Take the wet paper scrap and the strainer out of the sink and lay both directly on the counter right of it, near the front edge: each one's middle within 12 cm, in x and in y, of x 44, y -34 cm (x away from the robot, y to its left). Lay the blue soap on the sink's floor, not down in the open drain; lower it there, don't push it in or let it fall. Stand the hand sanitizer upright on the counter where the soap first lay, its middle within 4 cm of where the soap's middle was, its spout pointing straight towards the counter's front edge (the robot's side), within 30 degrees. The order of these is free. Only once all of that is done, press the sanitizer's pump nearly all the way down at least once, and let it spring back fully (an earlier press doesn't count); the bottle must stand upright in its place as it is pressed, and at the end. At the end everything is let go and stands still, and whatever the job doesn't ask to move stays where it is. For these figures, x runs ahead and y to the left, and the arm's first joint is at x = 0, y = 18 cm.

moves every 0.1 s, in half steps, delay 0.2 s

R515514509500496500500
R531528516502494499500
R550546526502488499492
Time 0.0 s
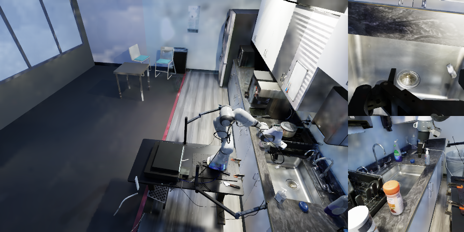C537 R734831514517598491511507599088e615726543

R566560534504486499492
R570564535504484499494
R578564535504484499494
R582562534504484499494
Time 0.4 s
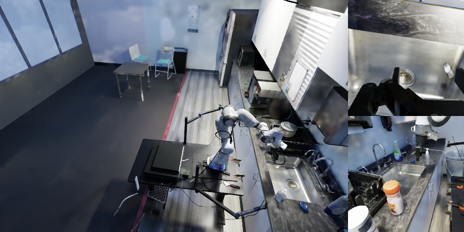C537 R740838518518598493506506600080e622725541

R583562535504484499500
R584562537504484499495
R586564536504482499495
R586564536504482499500
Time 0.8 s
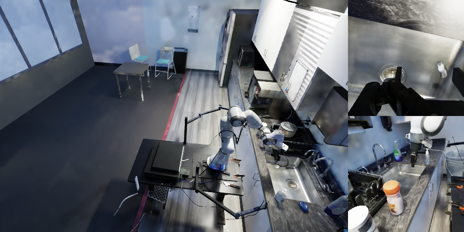C537 R751848523520598496498504600070e638725539

R586566536504482499494
R586566536504484499494
R586566536503484497500
R584568537503484497500
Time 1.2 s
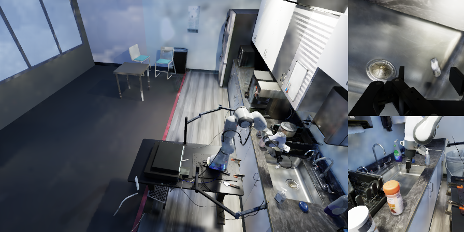C537 R761858528520598499490503599062e653728539

R584572537503482497500
R582572536505482496500
R580576535505482496493
R578578532505484496493
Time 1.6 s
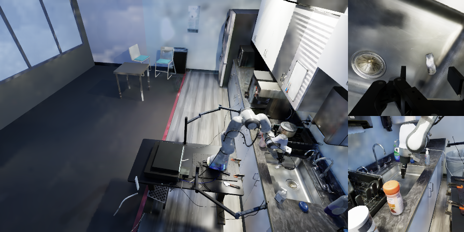C537 R769866533521598501483502599062e665732539

R575580529505484496495
R574582527503484495500
R573584526503484495500
R570584525503484495500
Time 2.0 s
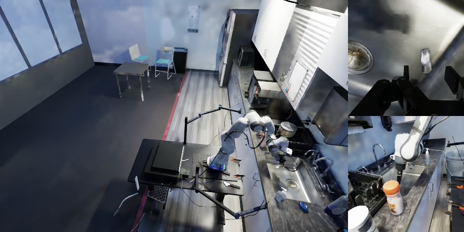C537 R779879539523597505475501597055e679740538

R566580524505484496500
R561572520505486496500
R552562517503488495500
R546550512503492495500
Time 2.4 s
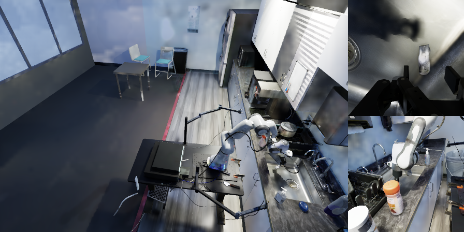C537 R785889542523597507468501595055e687747538

R537540511503492495500
R529526507503494497500
R525520505503494497500
R524516504
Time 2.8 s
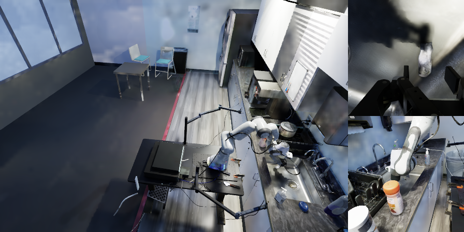C537 R789896544524597509465500594055e693753537

R522516505
R519518505502496496500
R519518505502494496500
R519520505502494496500
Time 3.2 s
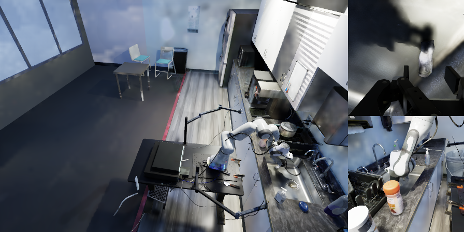C537 R791898545524597509464500593055e695756536

R518514503
R515510503
R513504500
R511502501
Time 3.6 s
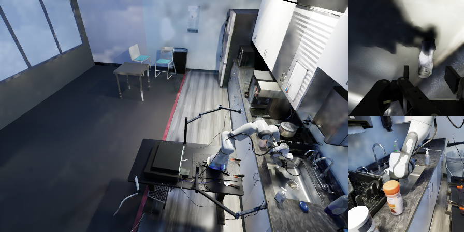C537 R792900545525596510463500593055e696758536

R510500500
R510502500
R507502499
R504502499
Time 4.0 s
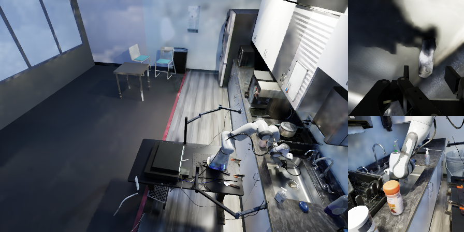C537 R793900545525596510462500593055e697758536

hold
hold
hold
hold
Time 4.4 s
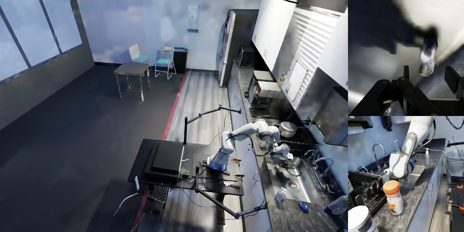C537 R793900545526596511462500592055e697759535

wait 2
R501506502
R501510504
R501514504
R502518506
R504520507
R504518507
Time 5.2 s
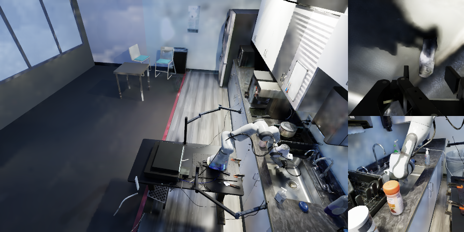C537 R793902546526596511462500592055e698760535

R505518509
R505518509
R505516509
R506518511
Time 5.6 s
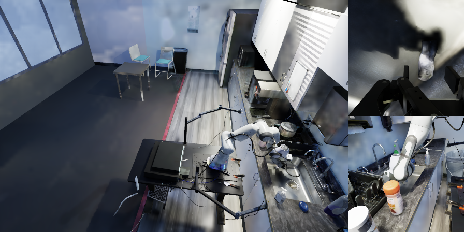C537 R793904546526596511462499592055e699762535

R506518511
R505518509
R505518509
R506520508498500501500
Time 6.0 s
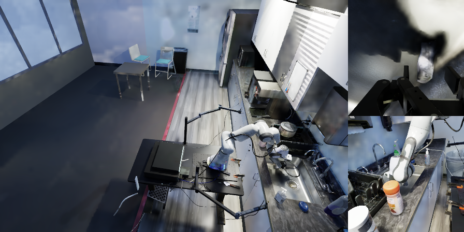C537 R794906547526596511461499592055e700763535

R506518508
R505518506
R504520505
R503520503
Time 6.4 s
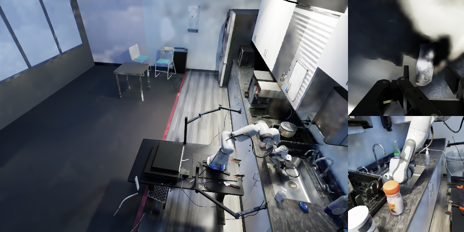C537 R794909548525596512461499592055e701765535

R503520500
R503520500
R503520500
R503520500
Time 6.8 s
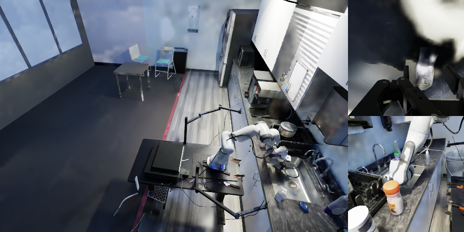C537 R794911548525596512461499592055e702767535

R503520500
R503520500
R503520500
R500526500
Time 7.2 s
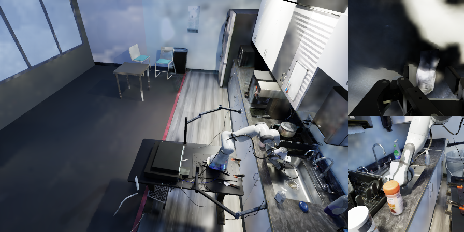C537 R795913548526596512462499592055e703769535

R500500500500500500500
R500500500
hold
hold
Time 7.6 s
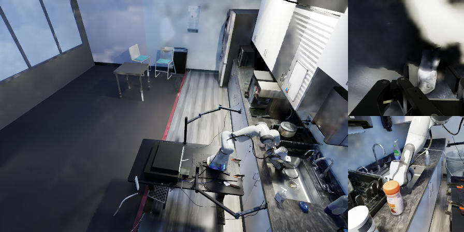C537 R795913548526596512462499592055e703769535

R500500500500500500460
R500500500500500500460
R497502500500500500460
R494504502500500503460
R490506503500500503468
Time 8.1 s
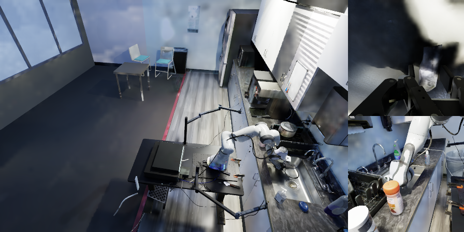C537 R796913548527596512462499592032e703769535

R490506503500498503474
R490506503500498503474
R490506503500500503474
R490506503
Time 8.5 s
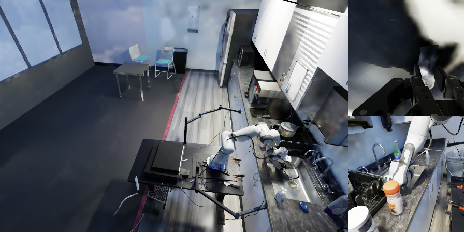C537 R796913548527596512461500592027e703769535

R490506503
R490506503
R490506503
R490488500
R489472496
R488444492
R487416487
R489404483
R488402482
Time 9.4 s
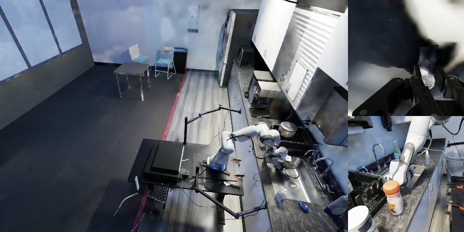C537 R796911548526596512461499592027e702767535

R486424486
R484448490
R486466493
R488476495
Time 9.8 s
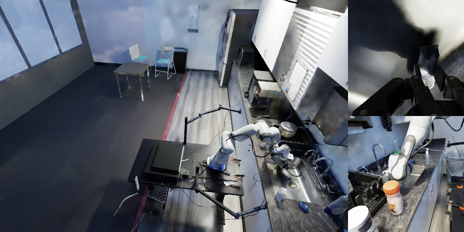C537 R796901547526596512461499592027e699761534

R492478494
R495476494
R496476493
R496480495
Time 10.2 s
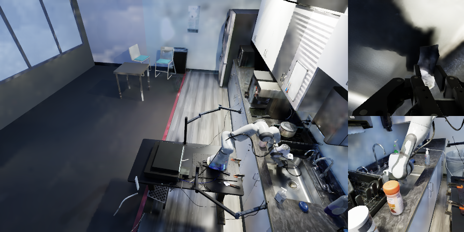C537 R795901546526596512461499592027e698760534

R496488498
R497496500
hold
R501504502
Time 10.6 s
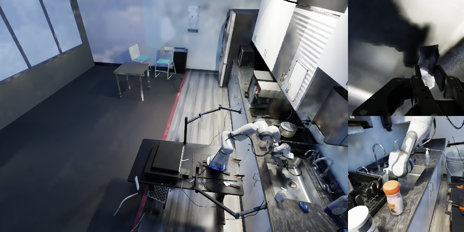C537 R794898546526596512462499592027e696758534

R503504500
R504504502
R504504502
R504504502
R504504502
R503504500
R504504499
R504504499
R504504499
R504504499
R504502499
R506502501
R506500501
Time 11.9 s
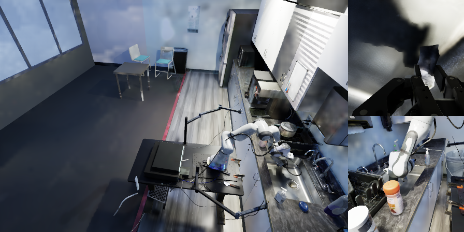C537 R794898546526596512462499592027e696758534

R506500501
R504500499
hold
hold
hold
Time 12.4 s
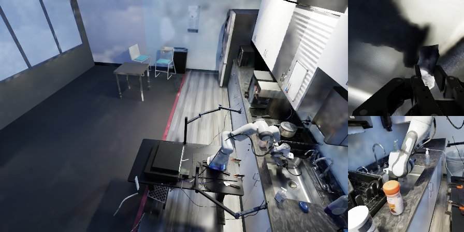C537 R794898546526596512462499592027e696758534

hold
R495478491501504502490
R492454484503510503490
R482412468505520506490
R470376457505528509490
R457346447506534511490
R443334446507538512490
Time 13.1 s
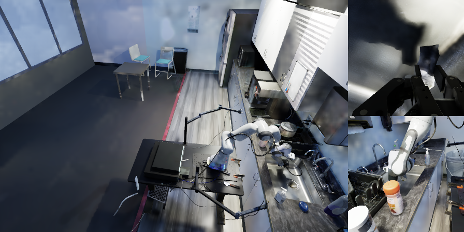C537 R796890541526596511471497596027e692753534

R441376463506528511490
R435388455507530512490
R430396443507536512490
R433412428507538512490
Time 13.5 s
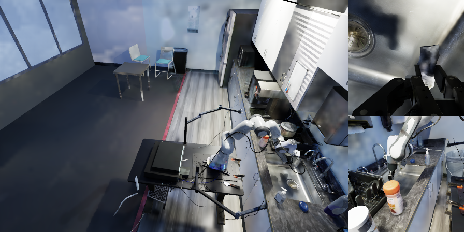C537 R793870533523597508486495599027e682743534

R435422421508536509490
R438434424509532508490
R447454451508524506490
R449468451508522506490
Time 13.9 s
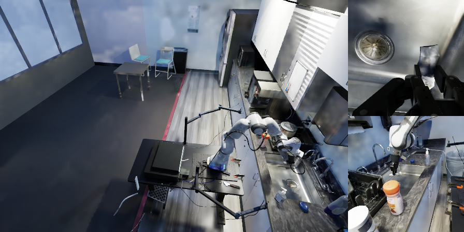C537 R787860519521598506503493600026e675738533

R451478447508524506490
R451482434508526506490
R458484449509520505490
R458484446509520505490
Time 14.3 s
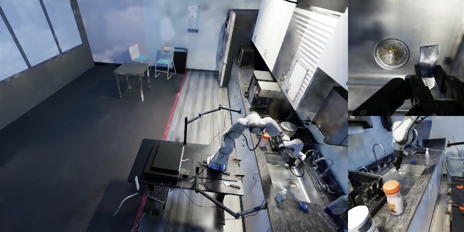C537 R783858508518598505514493599026e672736531

R460486445508522504490
R461486434508524504490
R467486450508518504490
R468486446508520504490
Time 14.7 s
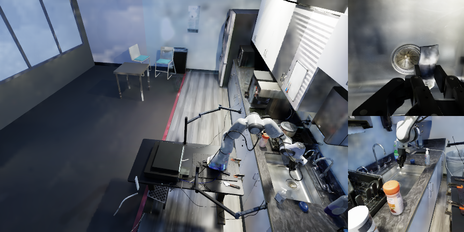C537 R779858499517599504523492597026e670736529

R470484442508520504490
R471484433508524504490
R477486449508520504490
R478490445510520502490
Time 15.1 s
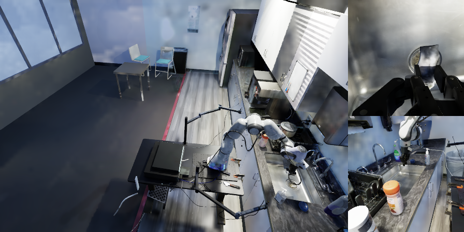C537 R774857486515599503534493594026e670736527

R479492442510522502490
R479496430508524504490
R484498446507518502490
R486498442507520502490
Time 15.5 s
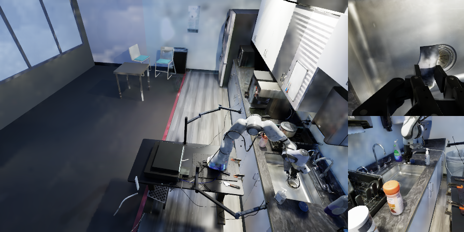C537 R770856475513599502543492590026e669736524

R486500439507520502490
R483498429508524504490
R488498445508518501490
R489498439508520501490
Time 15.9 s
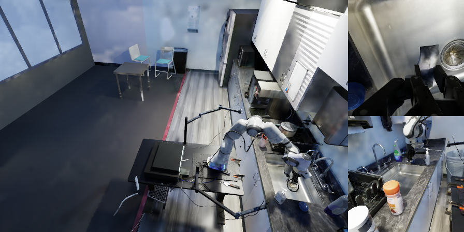C537 R766856463512599501552493585026e670737521

R489500436508522501490
R487500428507524502490
R491500445507518502490
R491500442507520502490
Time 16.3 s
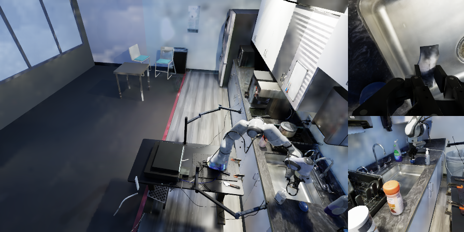C537 R763856452510599500560494580026e671739518

R491500438508522501490
R489498426508524501490
R493500441507518499490
R489500439506520501490
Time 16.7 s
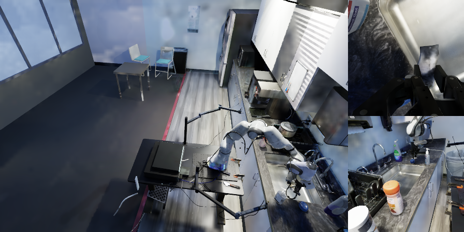C537 R759856441508600500568495573026e673742514

R483502439506522501490
R480500431507524502490
R484500446507520499490
R478500445507520499490
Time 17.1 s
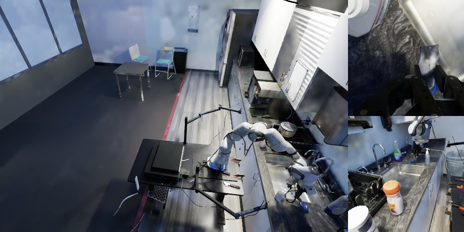C537 R755856431506600499574496567026e674744511

R471502446507522499490
R462502441506526501490
R472502456506520498490
R466502458506520498490
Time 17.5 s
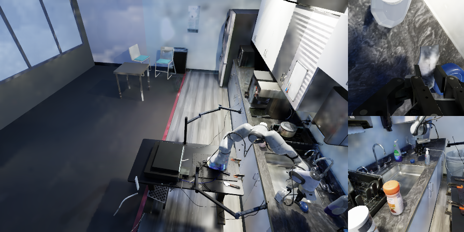C537 R748857420504600498582498557026e674747507

R458504462506522498490
R446504456504526499490
R461502468506520498490
R455502470506520498490
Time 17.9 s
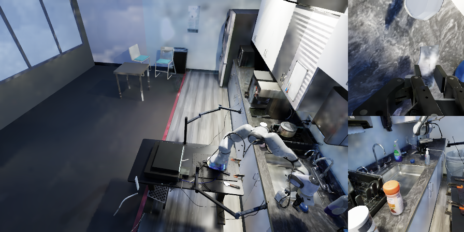C537 R740858412503600497587499549026e673748504

R449502472506522498490
R438504468506524498490
R449504479506520498490
R446506482505520496490
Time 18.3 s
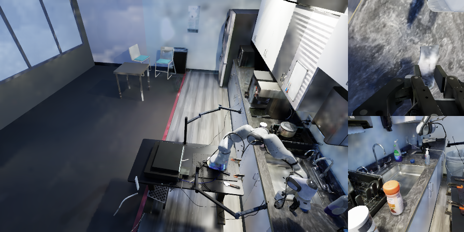C537 R732858406501600497591500541026e672748503

R444506482505522496490
R433508478505524496490
R448506483505520496490
R456526487503516495490
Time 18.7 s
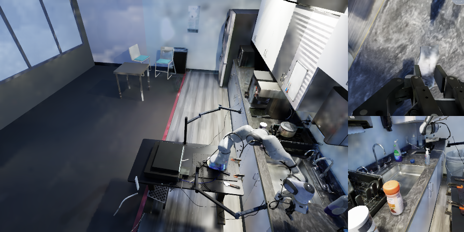C537 R721859400499600496595502531026e671748501

R468542495503514495490
R475550497502512496490
R487554500501510494490
R500550503501506494490
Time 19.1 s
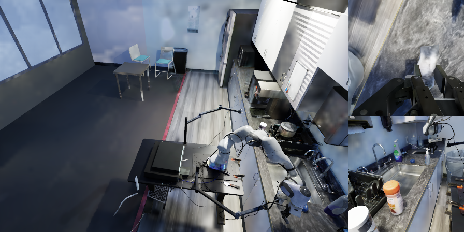C537 R713864396498600497597503524026e670750498

R507542505502504493490
R511534507501504492490
R511524507501502492490
R511518507501502492490
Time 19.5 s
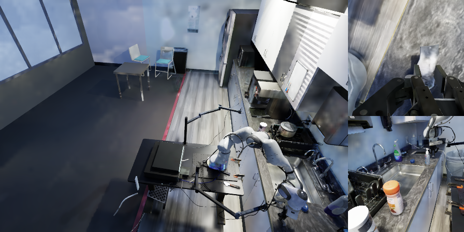C537 R712870396497600497597503523026e671752497

R512516508501502492490
R512518508501502492490
R513520510501502492490
R513518510501502492490
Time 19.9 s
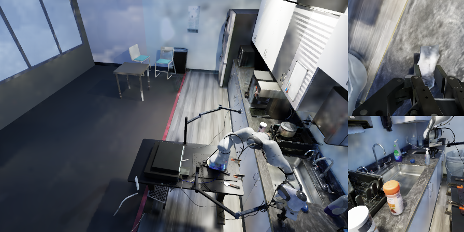C537 R712873396497600497597504522026e672753496

R512514511504502492490
R510514512504502492490
R510514512504500492490
R510514512502500493490
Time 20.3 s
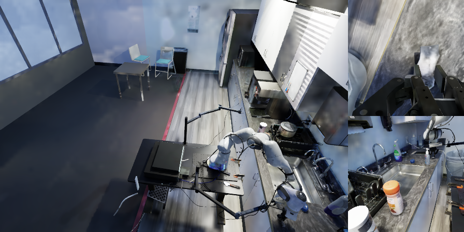C537 R712873395497600497598503522026e672753496

R510514512502500493522
R507514512502500493522
R505512512502498496522
R501504504500498497513
R500492497
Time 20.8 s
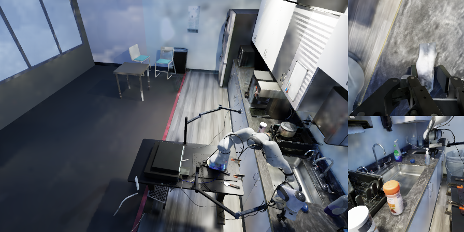C537 R713876398500600498598500521046e672754495

R501486494
R499486496
R500486497
R502486499
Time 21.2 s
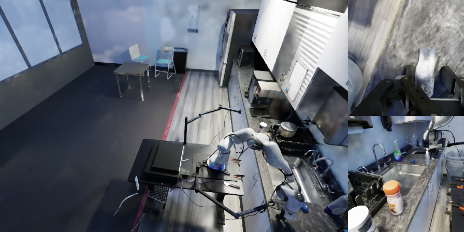C537 R713877397500600498598500522048e672754495

R500490500
R500494503
R498498504
R498502504
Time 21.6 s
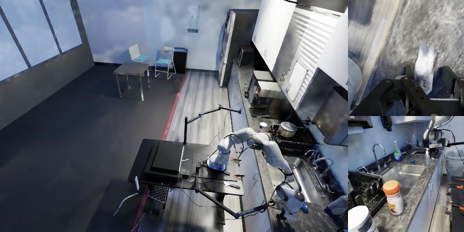C537 R714875396501600497598499522048e672753495

R497502505
R497502505
R497502503
hold
hold
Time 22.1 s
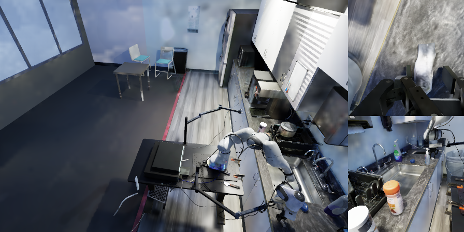C537 R713875397501600497598499522048e672753496

R498476501501504502500
R499454498501506502500
R508414501501514502537
R519382505498520501537
